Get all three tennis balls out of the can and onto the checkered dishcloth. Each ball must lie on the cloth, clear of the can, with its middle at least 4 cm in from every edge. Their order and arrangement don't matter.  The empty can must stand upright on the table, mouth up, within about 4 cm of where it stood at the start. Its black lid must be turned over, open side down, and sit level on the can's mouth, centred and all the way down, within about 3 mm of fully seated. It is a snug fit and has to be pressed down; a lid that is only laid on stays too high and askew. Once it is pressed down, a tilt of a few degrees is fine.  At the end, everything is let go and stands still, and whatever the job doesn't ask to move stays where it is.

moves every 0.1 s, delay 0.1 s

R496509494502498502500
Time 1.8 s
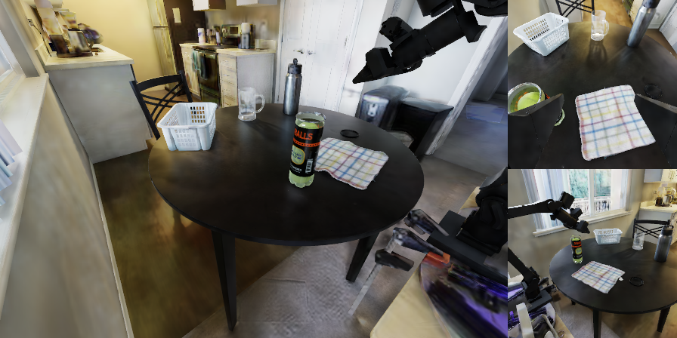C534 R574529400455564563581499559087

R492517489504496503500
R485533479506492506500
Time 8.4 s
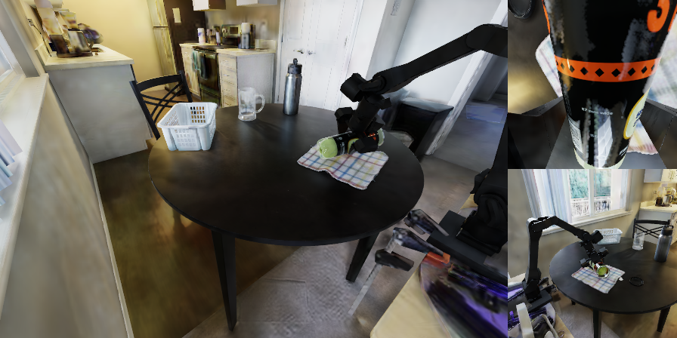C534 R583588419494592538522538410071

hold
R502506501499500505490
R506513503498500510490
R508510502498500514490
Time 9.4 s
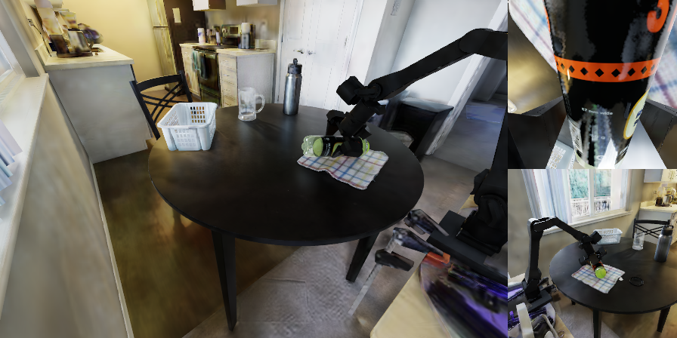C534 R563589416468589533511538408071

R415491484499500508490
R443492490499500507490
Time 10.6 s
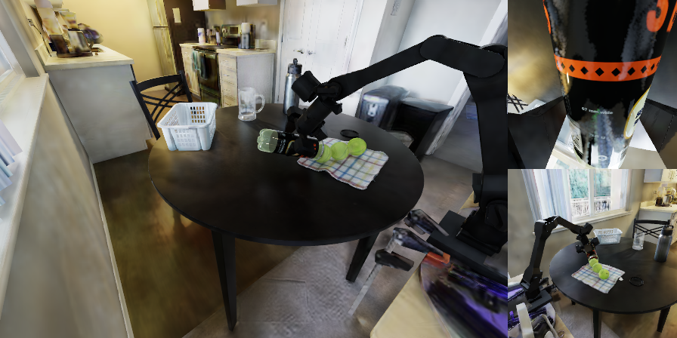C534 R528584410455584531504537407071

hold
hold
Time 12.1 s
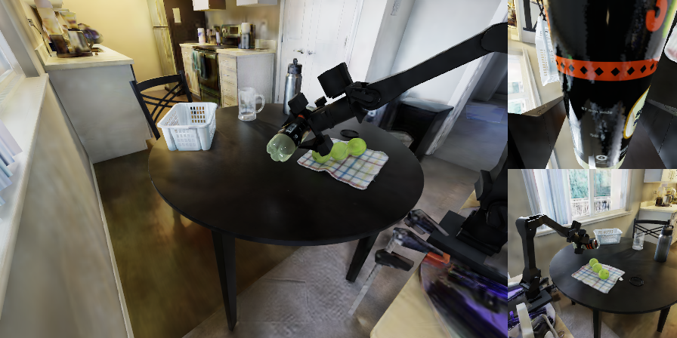C534 R529569398432557546561579493071

R507497486536481492490
R508497486537483491490
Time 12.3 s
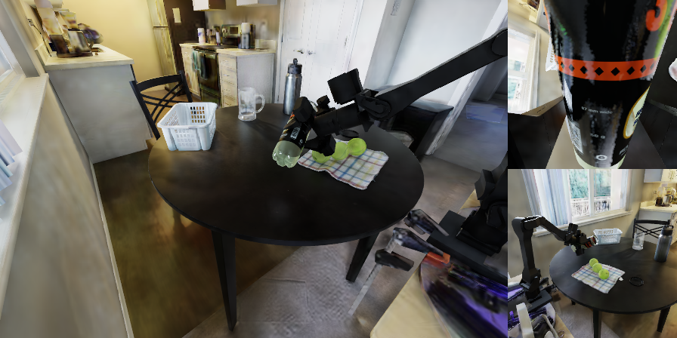C534 R530569396429551548564575515071

R509497486538484491490
R508497486537486491490
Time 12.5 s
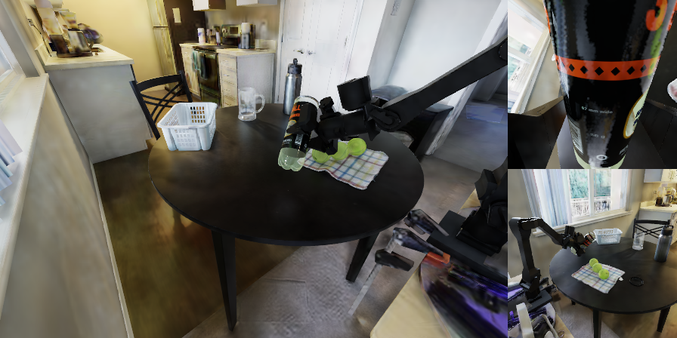C534 R531568393425543550564564541071

R508499486536487491490
R507501487534490492490
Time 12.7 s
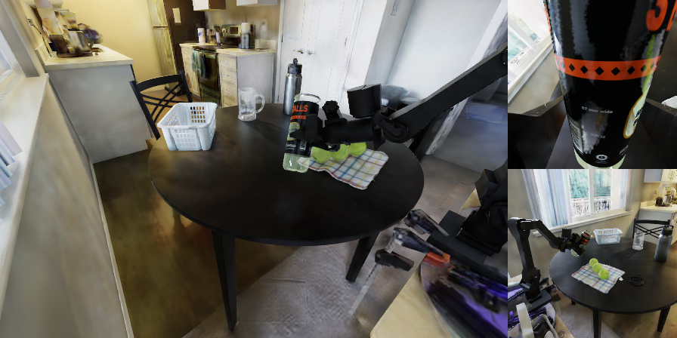C534 R533568391422534552562547563071

R507503488532492493490
R505506491526494494490
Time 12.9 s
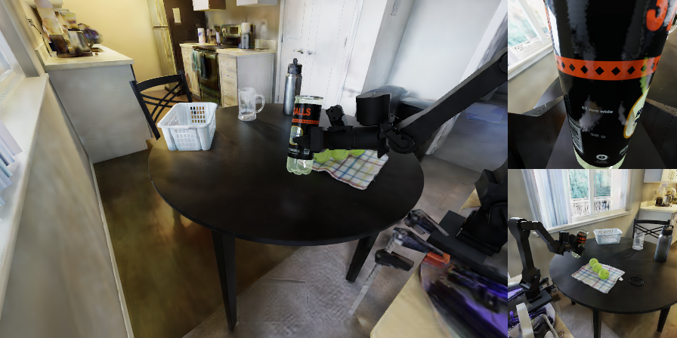C534 R534568388419526552558528576071

R505510492521496495490
R503513495514498496490
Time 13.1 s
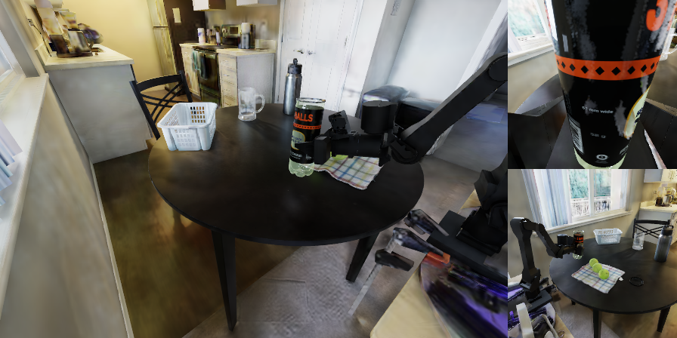C534 R535569386417520553555512583071

R502517497509499497490
R501519499504499499490
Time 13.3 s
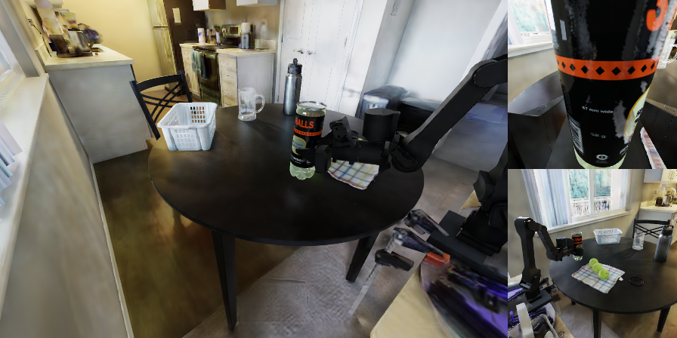C534 R535572385417517553554503584071

R501520499
R500512500500500500516
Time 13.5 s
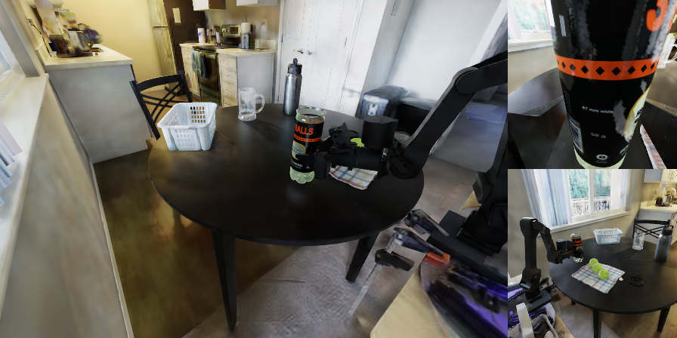C534 R536576385417516553554501584071

R500504500500500500516
R500500500500500500512
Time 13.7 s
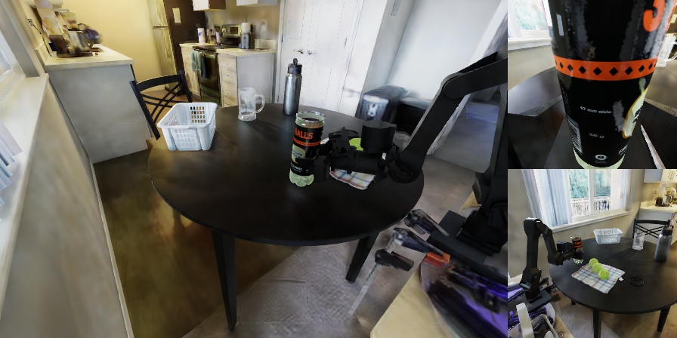C534 R536578385417516553554501584082

hold
hold
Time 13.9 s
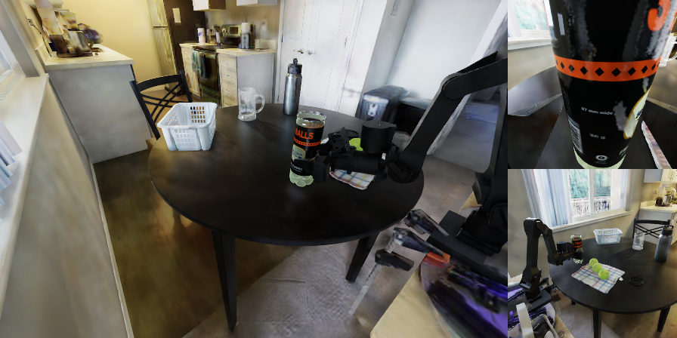C534 R536578385417516553554501584086

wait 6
R508497494499500498500
R517494489498500497500
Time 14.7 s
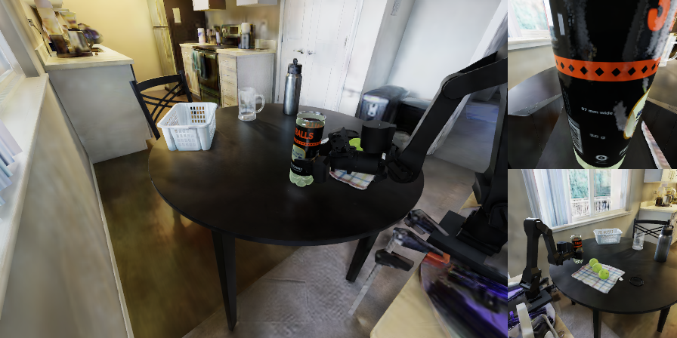C534 R536577385417516553554501584086

R529492482496500495500
R536489477496500493500
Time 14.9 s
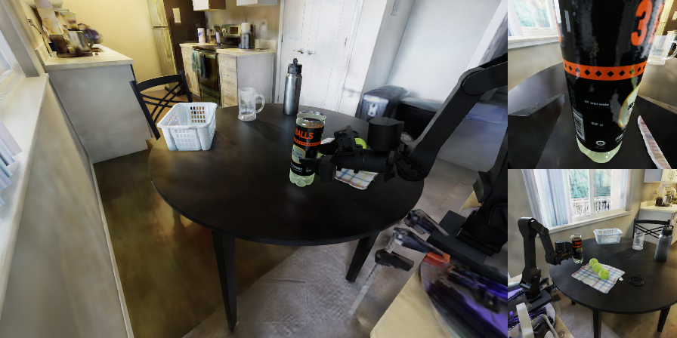C534 R540575382417519552554501584086

R543490487495504492500
R547490498495508492500
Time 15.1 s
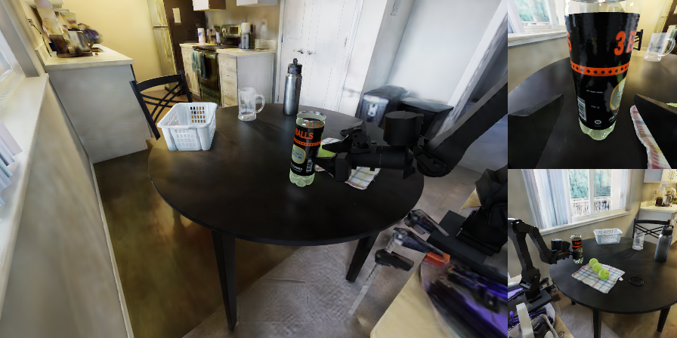C534 R548573378418525552554501584086

R551494526496515494500
R551498547497521495500
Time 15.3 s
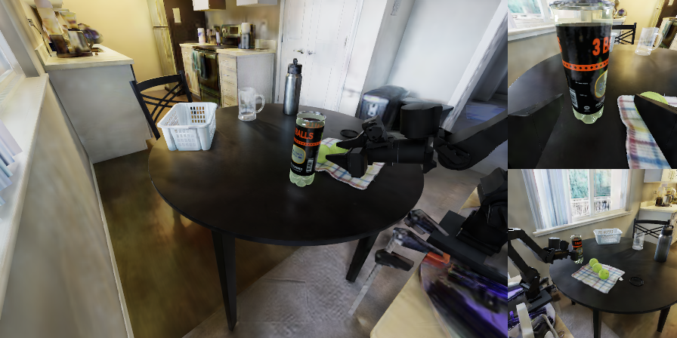C534 R557571380424531557560501580086

R551498560497524496500
R549498560496523496500
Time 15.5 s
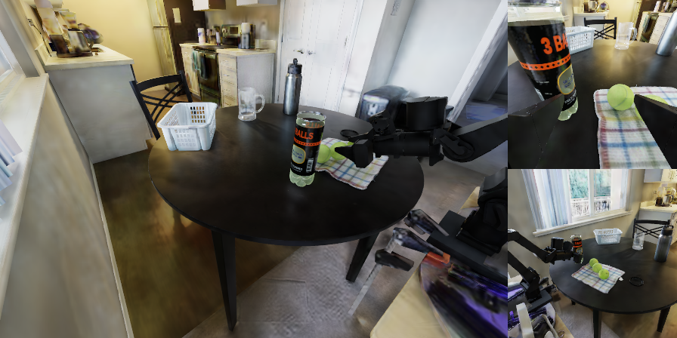C534 R568570390435534567572500570086

R549500562496521497500
R549501562496520497500
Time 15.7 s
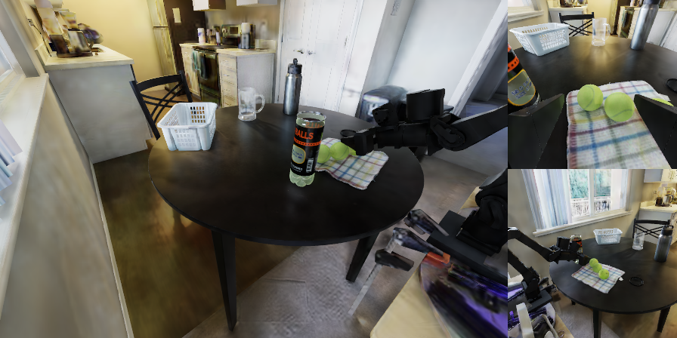C534 R578570402447538576582500557086

R548501561496518497500
R546502560496517498500
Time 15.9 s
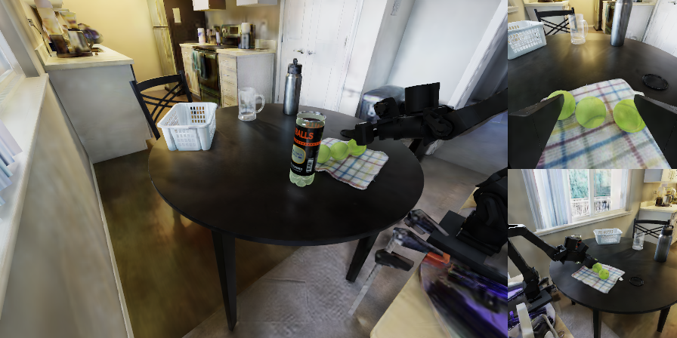C534 R587570415458541581589500545086

R544505561496514498500
R542507561495512498500
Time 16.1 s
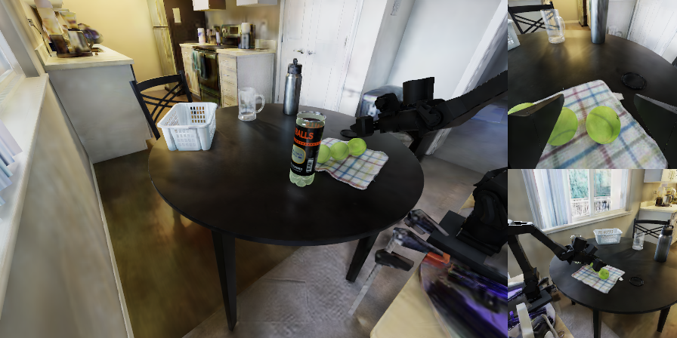C534 R597571427469544584594500535086

R537513560495509499500
R532519560495508499500
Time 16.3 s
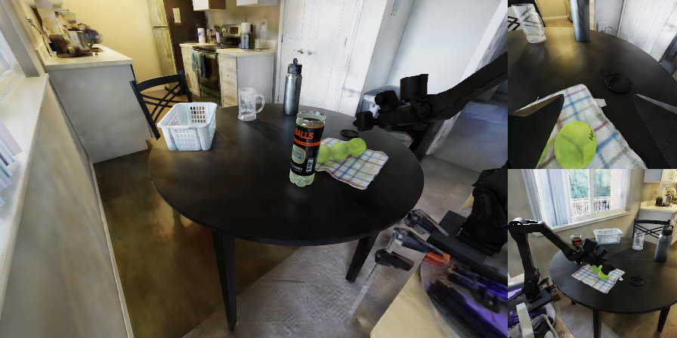C534 R605573439476547585596500527086

R519531555494504499500
R507538550494501499500
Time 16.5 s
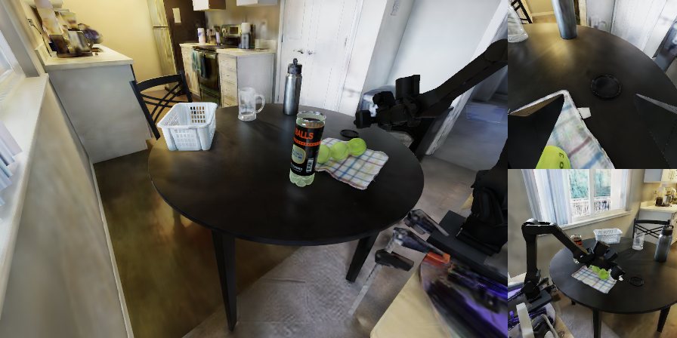C534 R612580454481551584598500522086

R500536537496500500500
R498528528497499500500
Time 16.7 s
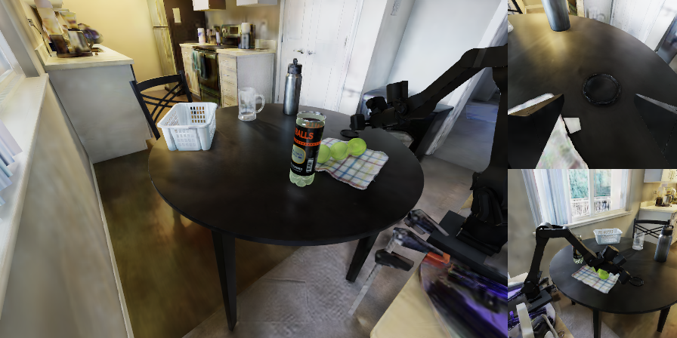C534 R612588461481555581598501522086

R499515514
R500504505
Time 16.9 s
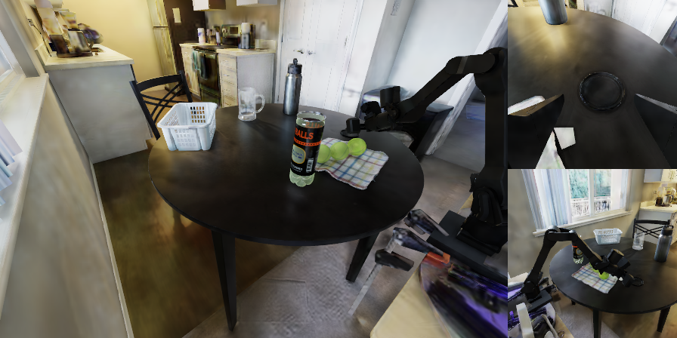C534 R611592464480556581597501523086

hold
hold
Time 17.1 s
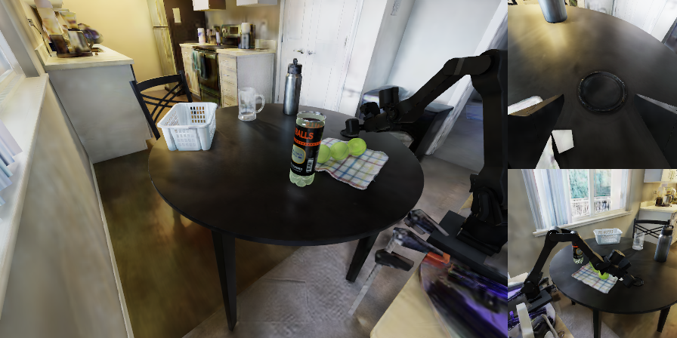C534 R611592465480556580597502523086

hold
R500506505
R502512509
R502515513
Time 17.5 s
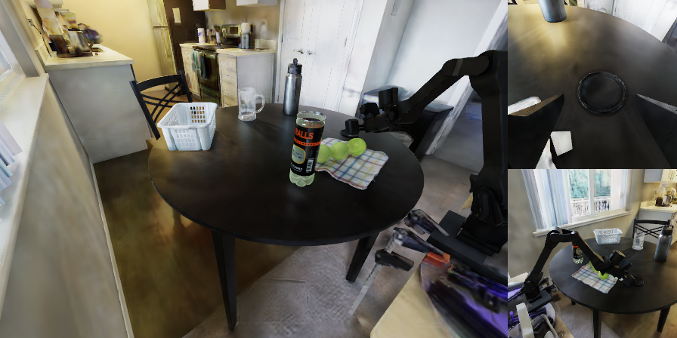C534 R611594466480556580597501523086

R501515514
R500511514
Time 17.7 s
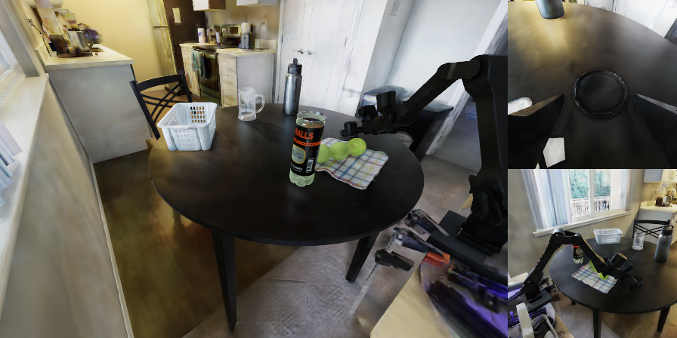C534 R612597468480556580597502523086

R499507514
R498503514
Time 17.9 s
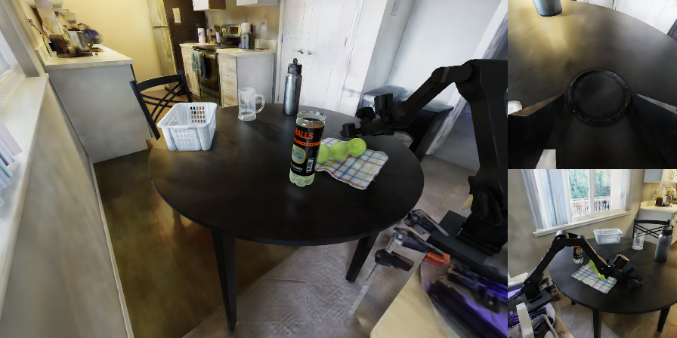C534 R612599471480556580597502523086

R497501514
R498501508500500500495
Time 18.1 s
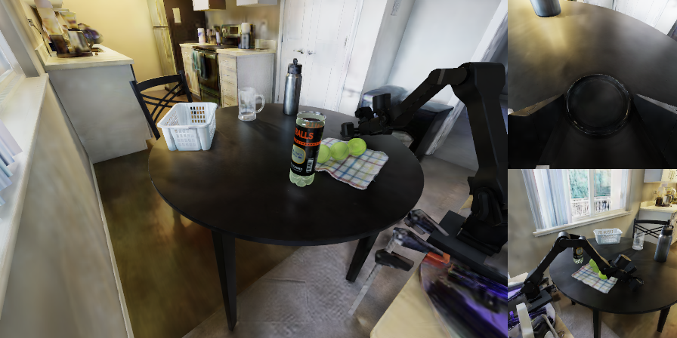C534 R611600474480556580597501523086

R499501503500501500495
R500502499500501500490
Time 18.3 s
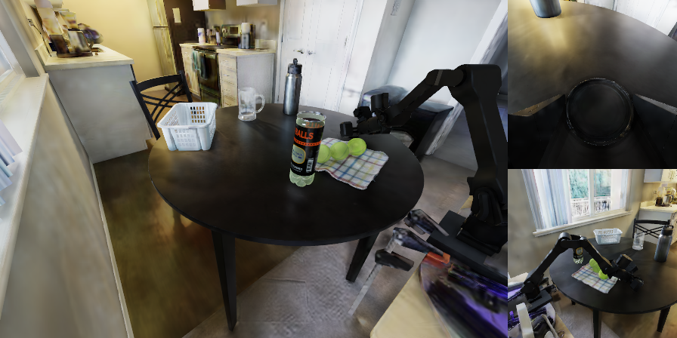C534 R611600475480556580597501523082

R500501500500500500490
R500502499500500500495
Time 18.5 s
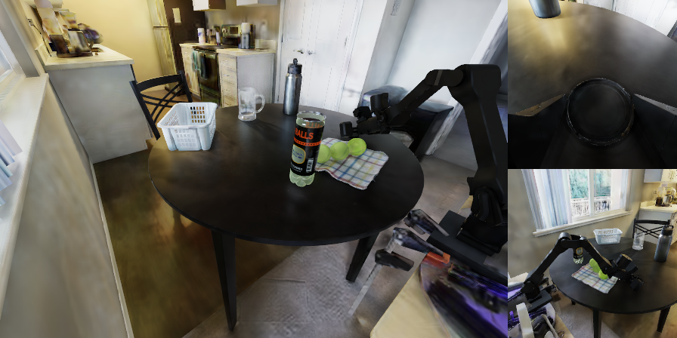C534 R611600475480556581597501523079

R501501500500500500490
R501501500500500500495
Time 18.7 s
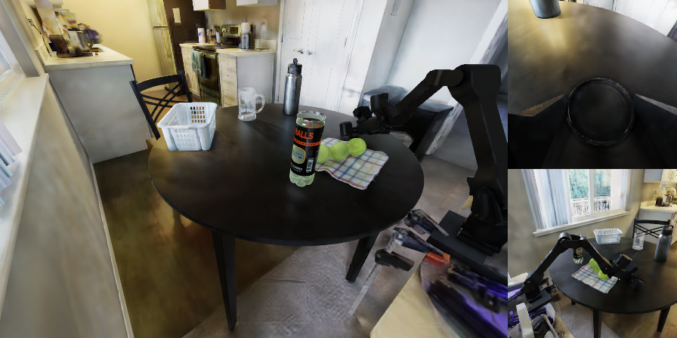C534 R611600475480555581597501523078

R500501499499500500495
R500500500500500500495
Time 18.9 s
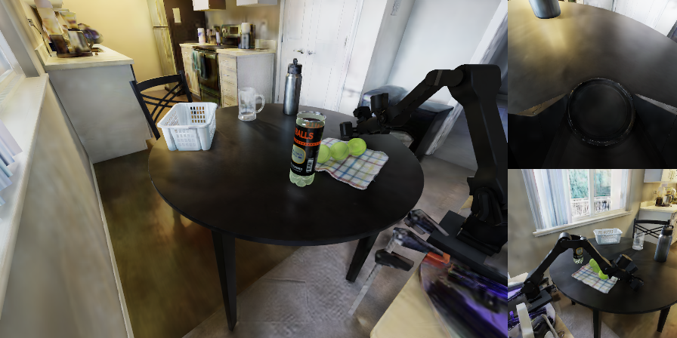C534 R611600475480555581597501523078

R500501500500500500505
hold
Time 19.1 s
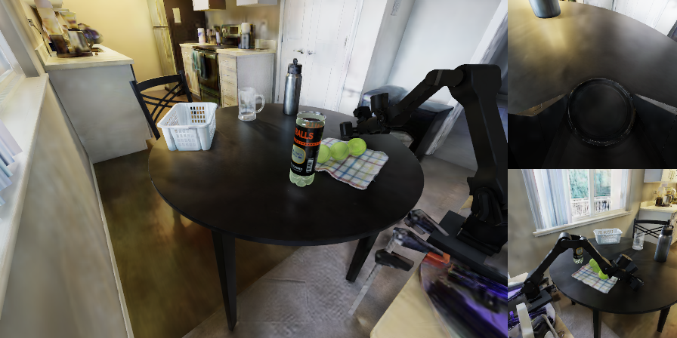C534 R611600475480556581597501523078

hold
hold
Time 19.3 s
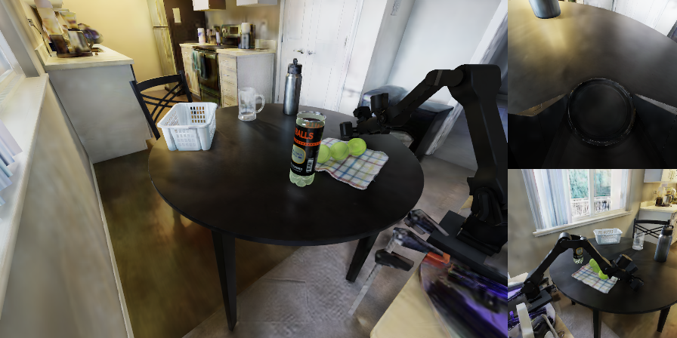C534 R611600475480555581597501523078

R500490500500501501500
R500480499500502502500
R499461498500503506500
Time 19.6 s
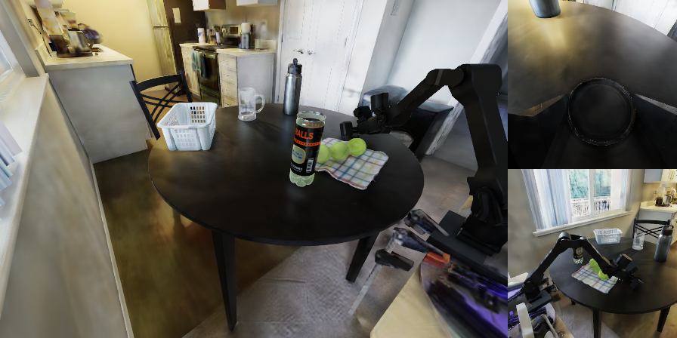C534 R611598475481556580597502522078

R499445498501504508500
R495441491502508515500
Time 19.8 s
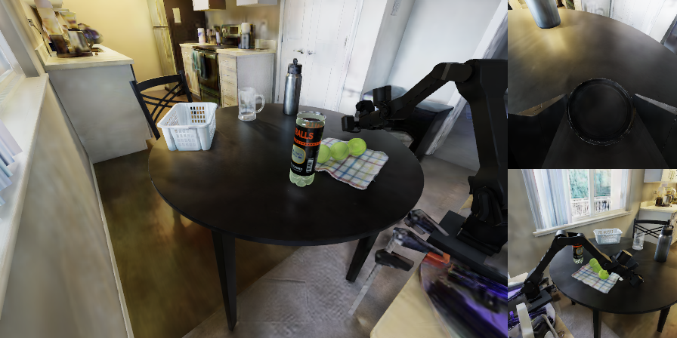C534 R611590475481555581598506519078

R489444484502510522500
R482453475501512530500
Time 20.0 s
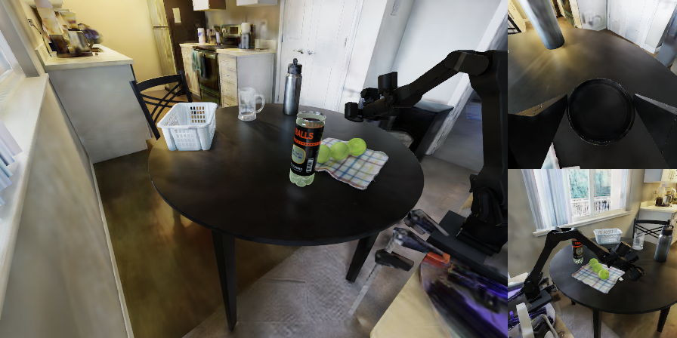C534 R610578473480552583598517514078

R479459470500513534500
R475467465499513539500
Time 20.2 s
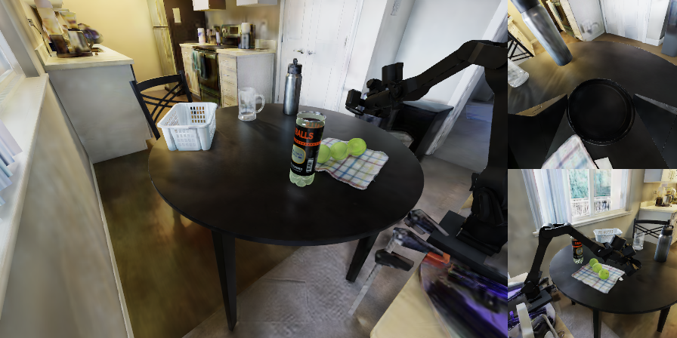C534 R606569468477547585593537505078

R473471463499512543500
R472473462498510544500
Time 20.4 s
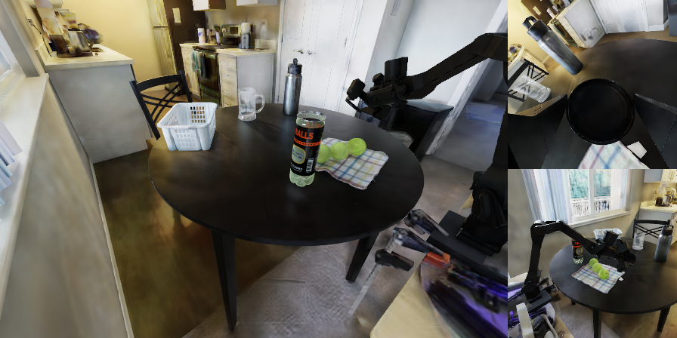C534 R599561459473539588575566493078

R471474462497508544500
R471474462496505544500
